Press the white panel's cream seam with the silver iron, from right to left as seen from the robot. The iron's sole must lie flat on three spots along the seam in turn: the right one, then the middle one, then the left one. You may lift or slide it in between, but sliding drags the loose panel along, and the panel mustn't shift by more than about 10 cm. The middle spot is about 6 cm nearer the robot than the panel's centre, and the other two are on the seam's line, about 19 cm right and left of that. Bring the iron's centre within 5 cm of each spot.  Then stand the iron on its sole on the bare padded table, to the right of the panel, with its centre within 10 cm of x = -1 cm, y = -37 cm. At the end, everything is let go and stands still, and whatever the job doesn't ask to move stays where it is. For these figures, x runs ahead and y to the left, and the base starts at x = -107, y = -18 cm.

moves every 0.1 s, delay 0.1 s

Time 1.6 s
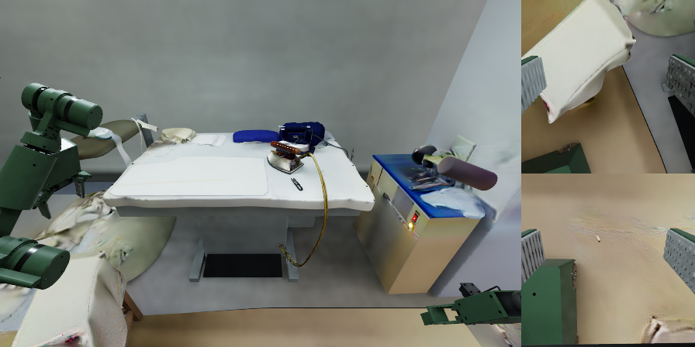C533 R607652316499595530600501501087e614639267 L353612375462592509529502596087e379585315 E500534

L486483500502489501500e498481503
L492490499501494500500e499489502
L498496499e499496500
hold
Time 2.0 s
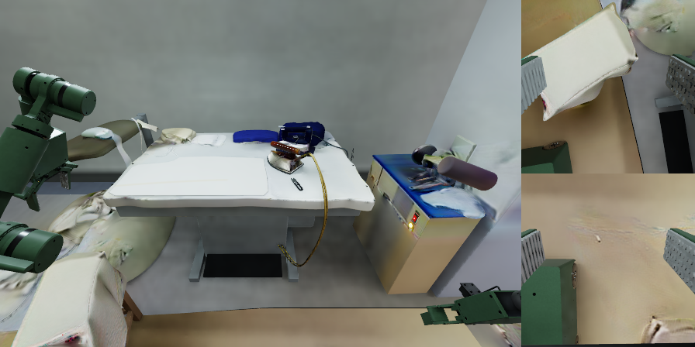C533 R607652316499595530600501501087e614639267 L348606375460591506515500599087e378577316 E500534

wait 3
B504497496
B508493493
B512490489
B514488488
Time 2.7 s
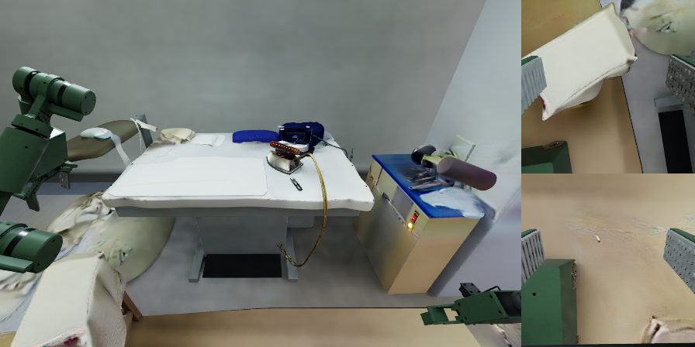C533 R607652316499595530600501501087e614639267 L348606375460591506515500599087e379577317 E500534

B515488487
B515488486
B515488486
B515487486
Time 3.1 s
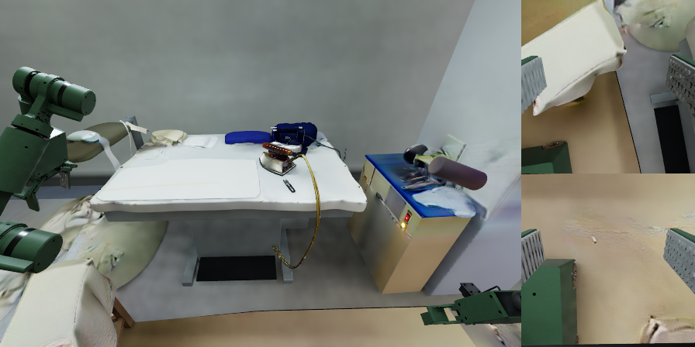C533 R609651317499595530600501502087e617637268 L350604372460591506514500599087e381575314 E500534

B515487486
B515487486
B515488486
B515488486
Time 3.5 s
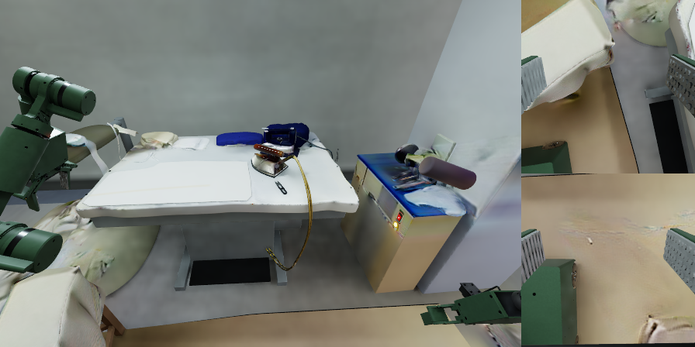C533 R609652316499595530600501501087e616639267 L350605374460591506515500599087e380577316 E500534

B515488486
B515488486
B515487486
B515487487
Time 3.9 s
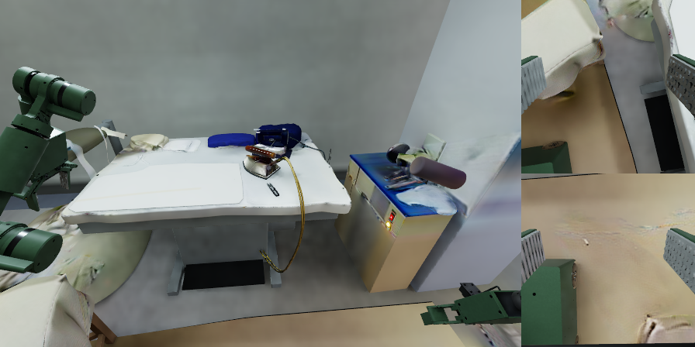C534 R611653318499595530600501501087e617640269 L352606377460591506515500599087e382578318 E500534

B515487487
B515488486
B515488486
B515488486
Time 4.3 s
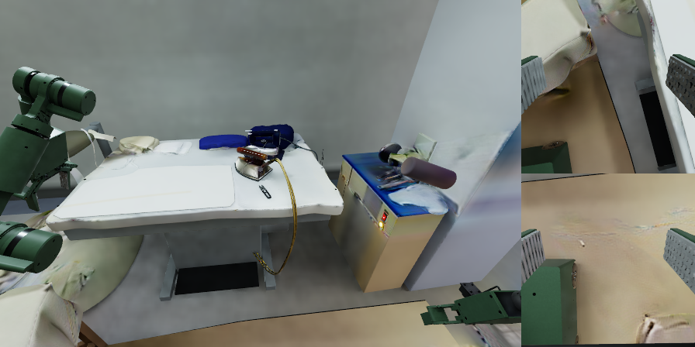C533 R606652317499595530600501500087e613639268 L348605378460591506516500599087e377577319 E500534

B515488486
B515488486
B515488486
B515488486
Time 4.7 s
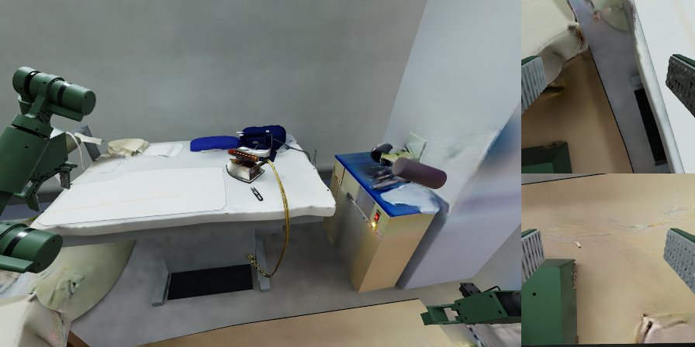C533 R609652314499595530600501500087e615639265 L351605375460591506516500599087e380576316 E500534

B515487486
B515487487
B515487486
B515488486
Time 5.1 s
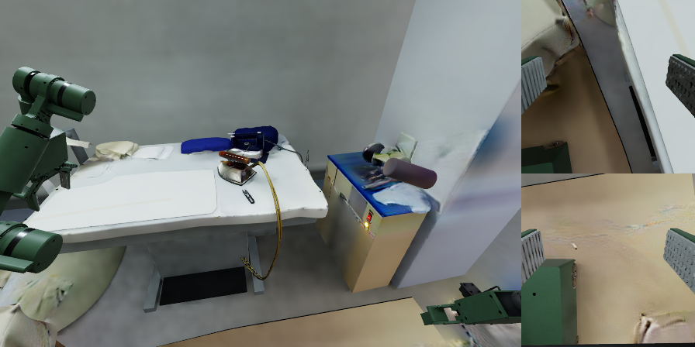C533 R609651313499595530600501500087e615637264 L350604373460591506515500599087e380575314 E500534

B515488486
B515488486
B515488486
B515488487
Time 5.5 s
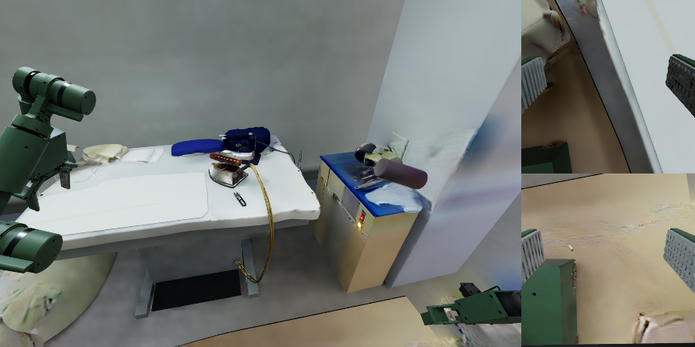C534 R606654317499595530600501501087e613641267 L347607375460591506515500599087e377579316 E500534

B515488486
B515488486
B515488486
B515487486
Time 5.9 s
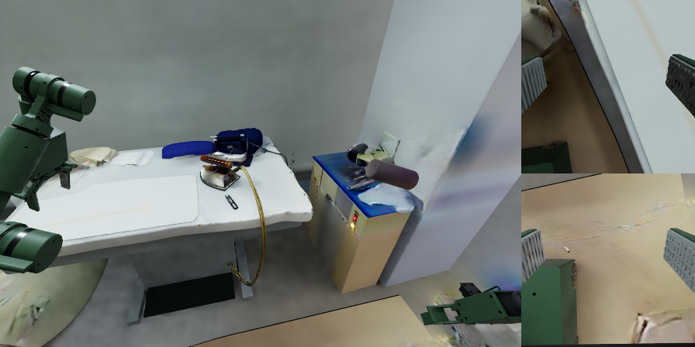C534 R610651312499595530600501501087e617637262 L351604370460591506515500599087e381575312 E500534

B515487486
B515487486
B515488487
B515488486
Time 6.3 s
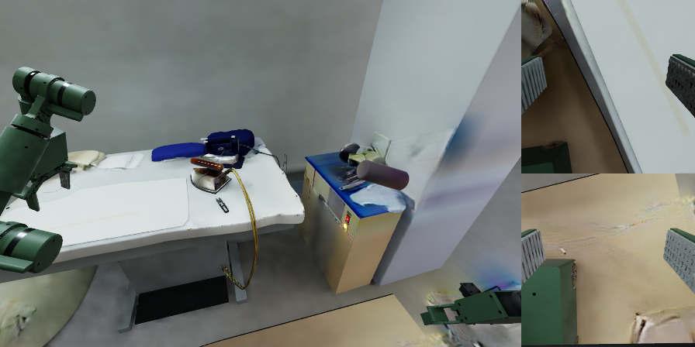C534 R610655317499595530600501501087e617642267 L352608375460591506515500599087e382580317 E500534

B515488486
B515488486
B515488486
B515488486
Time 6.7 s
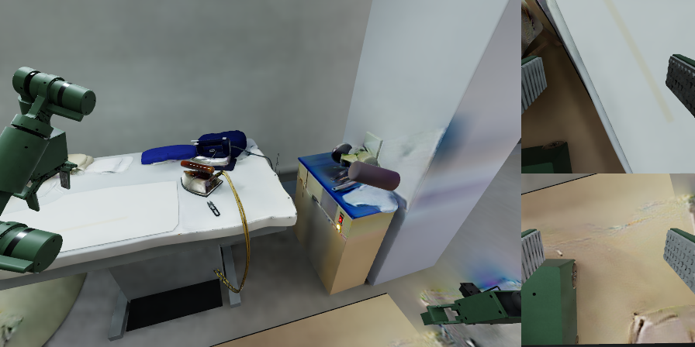C533 R613648316499595530600501501087e620635267 L354601374460591506515500599087e384573315 E500534

B515488487
B515488486
B515488486
B515488486
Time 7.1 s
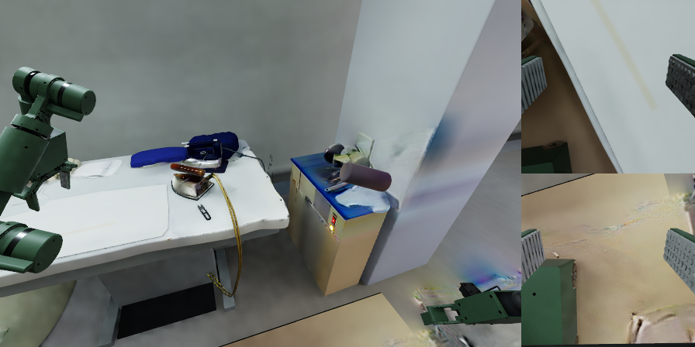C533 R611652314499595530600501500087e618639265 L353605375460591506515500599087e383577316 E500534

B515488486
B515488486
B516488486
B516488486
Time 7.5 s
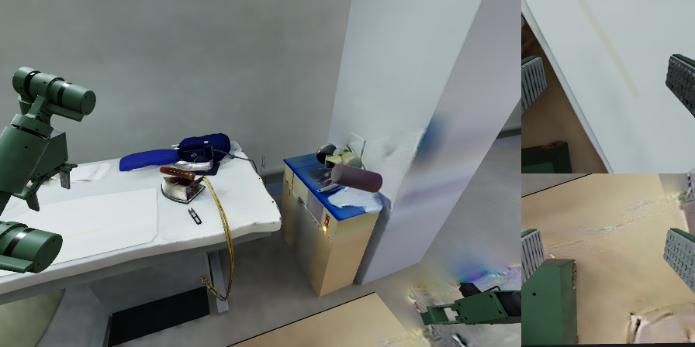C534 R610655321498595530600501504087e618642272 L349608372460591505512500599087e381580314 E500534

B516488486
B515488486
B515488486
B515488486
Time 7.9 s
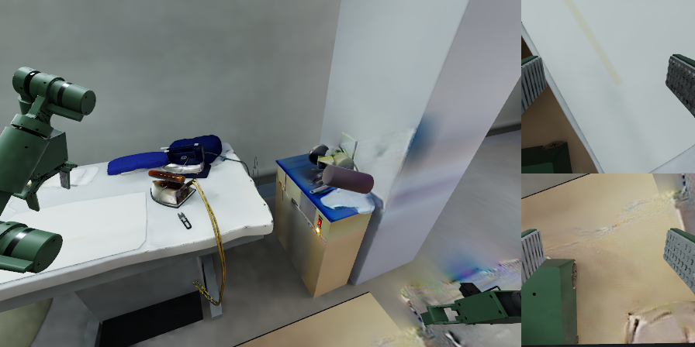C533 R607651316499595530600501500087e614638267 L349604376460591506516500599087e379575317 E500534

B515488486
B515488486
B515488487
B515488487
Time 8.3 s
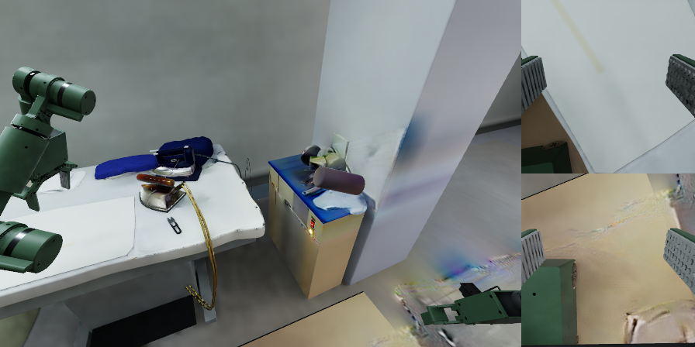C533 R608648317499595530600501501087e615635268 L349601375460591506514500599087e379573316 E500534

B516488486
B516488486
B516488486
B515488486
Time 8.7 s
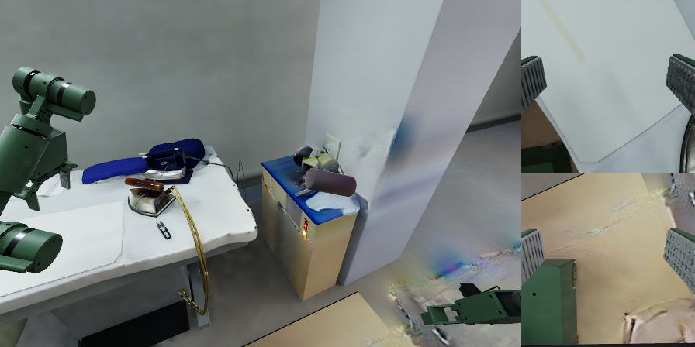C534 R610654312500595530600501499087e616641263 L352607374460591507516500599087e381578315 E500534

B515488486
B515488486
B515488486
B515488486
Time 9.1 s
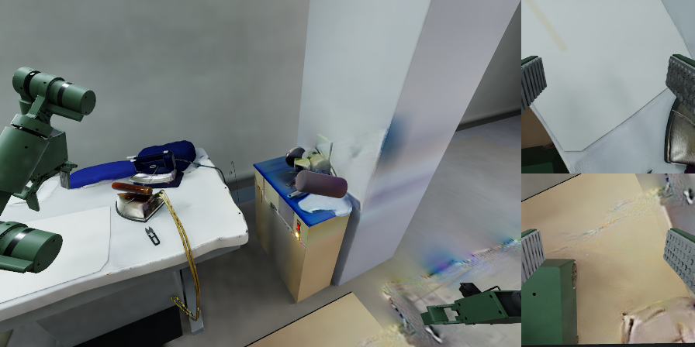C533 R609650316499595530600501500087e615637267 L350604376460591506516500599087e380575317 E500534

B515488487
B515488487
B516488487
B516488486
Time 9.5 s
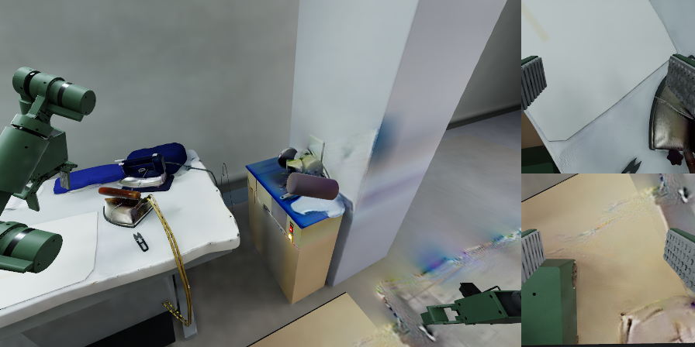C534 R606649316499595530600501500087e613636267 L348602376460591506515500599087e378574317 E500534

B516488486
B515488486
B515488486
B515488486
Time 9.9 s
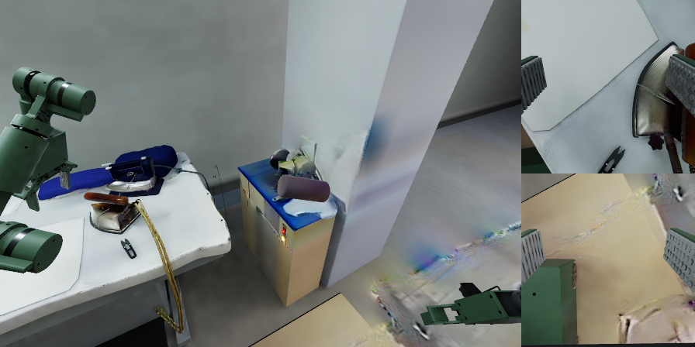C533 R609649312500595530600501499087e615636263 L351602375460591507516500599087e380574316 E500534

B515488486
B515488486
B516488486
B516488487
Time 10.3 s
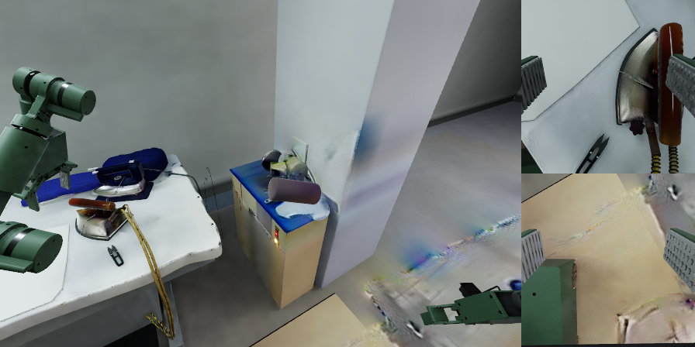C533 R607654319499595530600501500087e614641270 L348607378460591506515500599087e378579319 E500534

B516489487
B512492490
B507495494
hold
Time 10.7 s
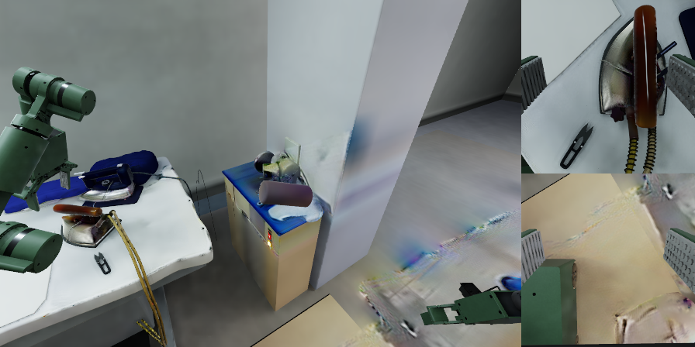C534 R606650315499595530600501501087e613636266 L347603372460591506514500599087e377574314 E500534

hold
hold
hold
E777527
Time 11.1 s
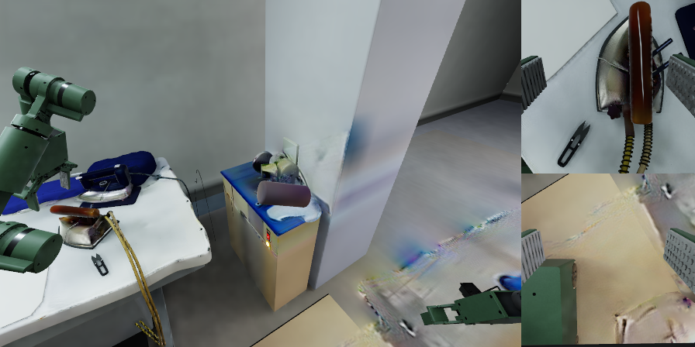C534 R606650315499595530600501501087e613636266 L346603372460591506514500599087e377574313 E505534

E777527
E730509
E660501
E588501
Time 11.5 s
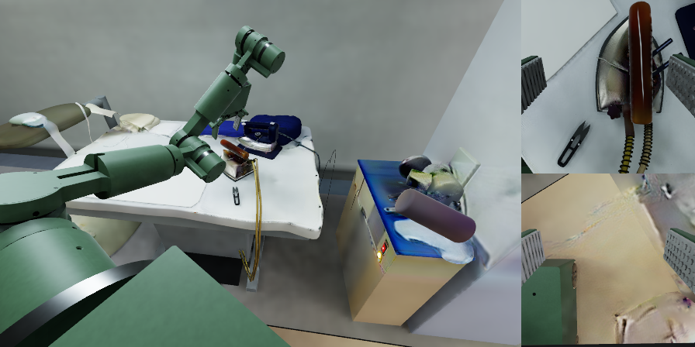C539 R636655230518595525580501440087e612642187 L466608434472591529572500570087e454579369 E540539

E523500
hold
hold
L503504504e500499500
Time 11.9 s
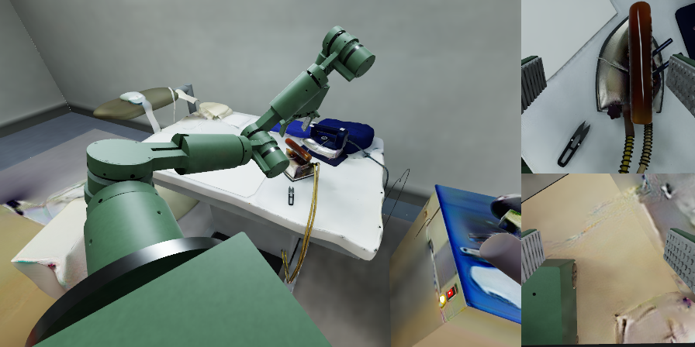C539 R628649192524595518558501419087e592636158 L526602437482591536589500545087e496573378 E555539

L511514512e501498500
L517525518e501496500
L517531520500499501500e501496500
L513530517e501496500
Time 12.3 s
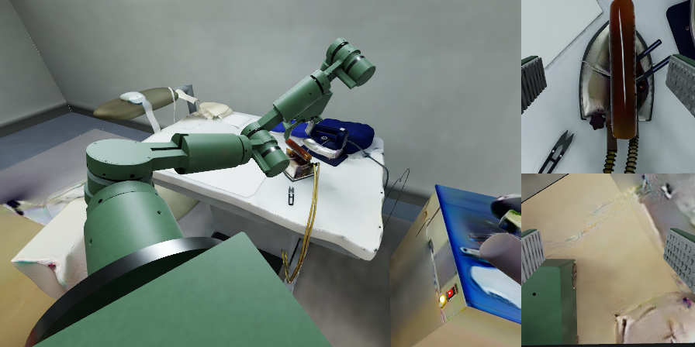C539 R628649192524595518558501419087e592636158 L532611443482591536589500545087e496573378 E555539

L507520510500499500500e501498500
L502507504e500500500
hold
hold
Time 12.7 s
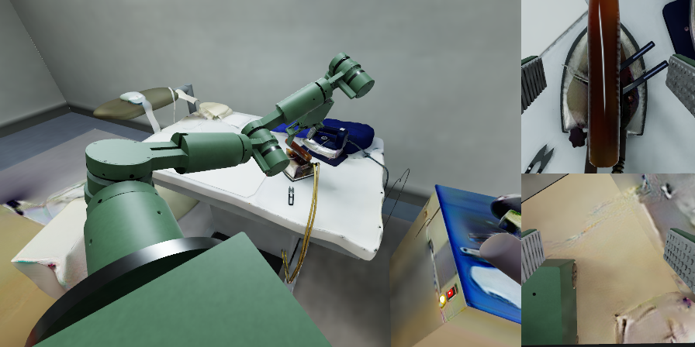C539 R628649192524595518558501419087e592636158 L535617447481591536589500546087e496572378 E555539

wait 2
L500505499500500500494
L500509499500500500494
L500511500500500500489
L500511500500500500494
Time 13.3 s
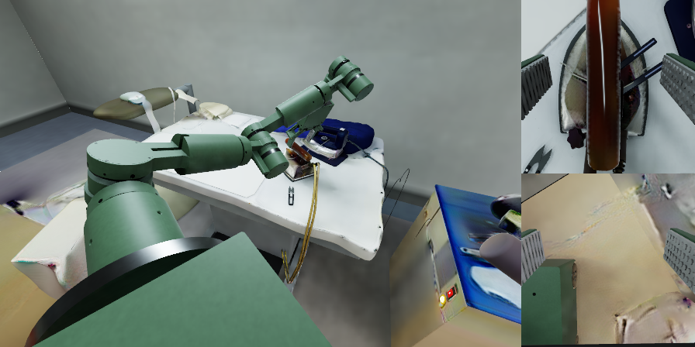C539 R628649192524595518558501419087e592636158 L535620447481591536589500546079e496574378 E555539

L500512500500500500490
L500512500500500500493
L500511500500500500489
L500509500500500500495
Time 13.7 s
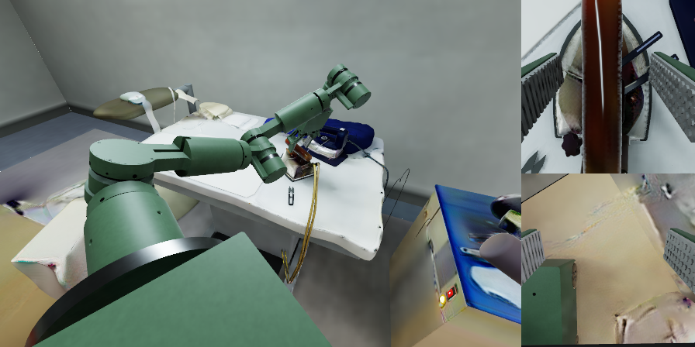C539 R628649192524595518558501419087e592636158 L535625447481591536589500546065e495577378 E555539

L499507500500500500492
L500505500
L500502500500500500460
L499500500500500500460
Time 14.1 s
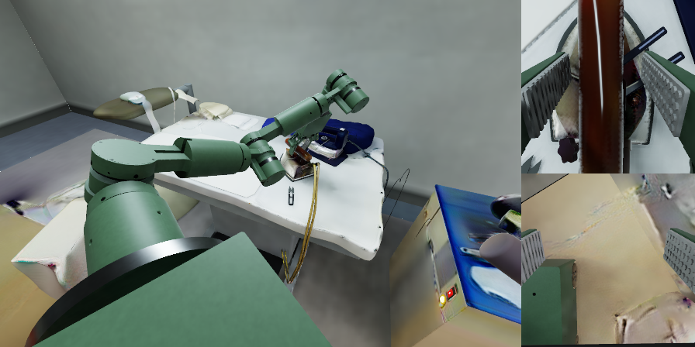C539 R628649192524595518558501419087e592636158 L535628447482591536589500546049e495579378 E555539

L500500500500500500460
L500500500500500500472
L500500500500500500472
L500500500500500500472
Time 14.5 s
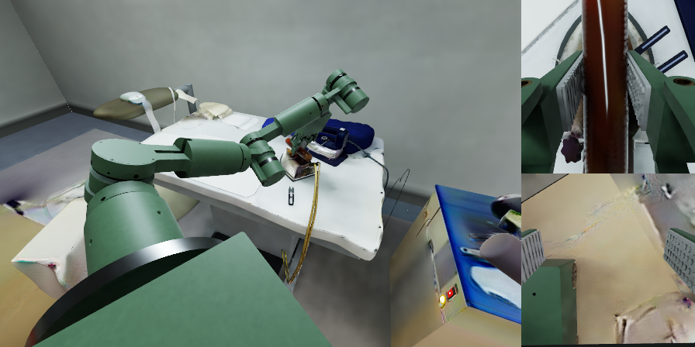C539 R628649192524595518558501419087e592636158 L535628447482591536589500546030e495579378 E555539

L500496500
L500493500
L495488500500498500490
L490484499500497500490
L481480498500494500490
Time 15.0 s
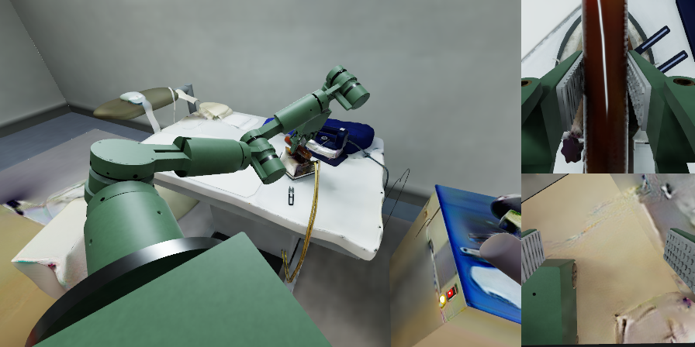C539 R628649192524595518558501419087e592636158 L533624446481591536588500548030e495578379 E555539

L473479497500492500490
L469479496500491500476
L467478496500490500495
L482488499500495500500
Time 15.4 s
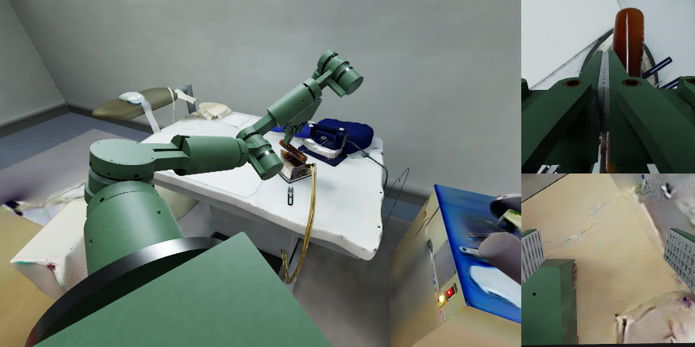C539 R628649192524595518558501419087e592636158 L521615445476591533581500559000e492577381 E555539

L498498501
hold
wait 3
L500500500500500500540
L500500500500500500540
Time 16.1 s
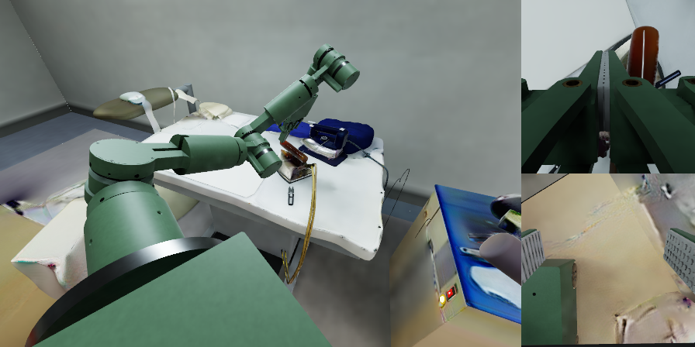C539 R628649192524595518558501419087e592636158 L518613445475591532579500561004e491577382 E555539

L500500500500500500540
L500500500500500500540
L500500500500500500540
L500500500500500500532
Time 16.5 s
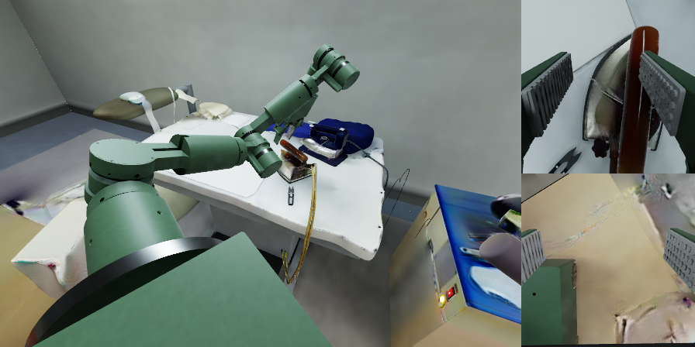C539 R628649192524595518558501419087e592636158 L518613445475591532579500561061e491577382 E555539

L500500500500500500516
L500500500500500500505
hold
hold
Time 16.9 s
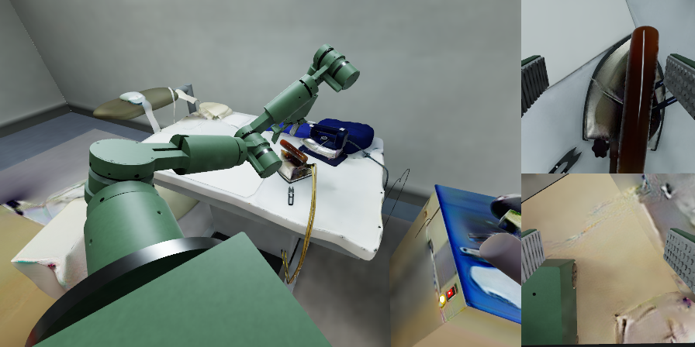C539 R628649192524595518558501419087e592636158 L518613445475591532579500561084e492577381 E555539

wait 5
L512504500500503500500e504499497
L534512498500509500500e512497491
L537513497500510500500e513498489
L517506498500505500500e506499495
L502500499
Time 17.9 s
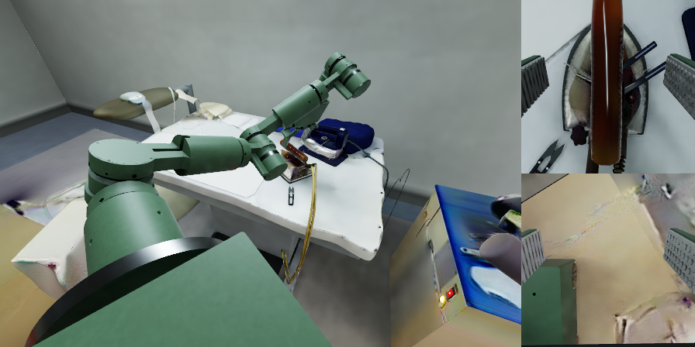C539 R628649192524595518558501419087e592636158 L530617444479591535585500552084e495576379 E555539

hold
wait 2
L500504500500500500496
L500509501
L500511501500500500490
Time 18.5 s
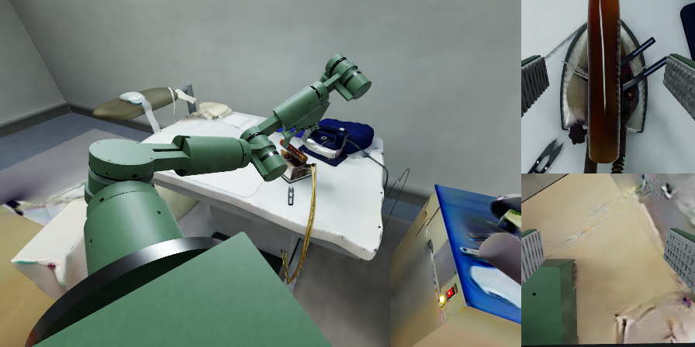C539 R628649192524595518558501419087e592636158 L530618444479591535586500552082e495577379 E555539

L500511501500500500493
L499512501500500500490
L499512500500500500495
L500511500500500500490
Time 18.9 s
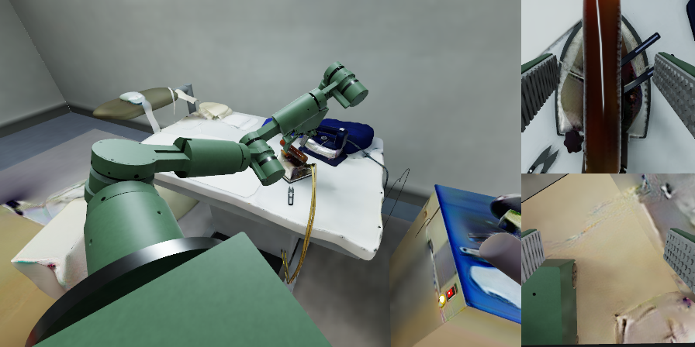C539 R628649192524595518558501419087e592636158 L530623444479591535586500551069e494580378 E555539

L500510500500500500494
L500507500500500500491
L500504500
L499502500500500500460
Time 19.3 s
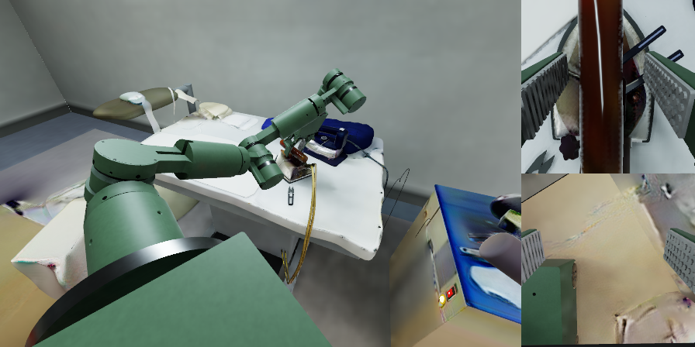C539 R628649192524595518558501419087e592636158 L530627444479591535586500551057e494583378 E555539

L499500500500500500460
L500500500500499500460
L501500501500499500472
L500499501501500500472
